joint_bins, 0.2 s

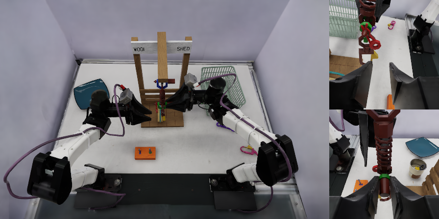R joints 25 80 54 25 -67 -1, 259 -10 292, -4 100 -1, 100 4 -1, 16. L joints -16 68 36 28 71 -8, 227 74 250, 5 -100 -1, -98 -6 19, 28. Camera -165 14 956, 51 -1 -86, 0 -100 1

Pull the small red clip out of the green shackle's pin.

128 128 128 128 128 128 0 129 133 130 129 130 109 86
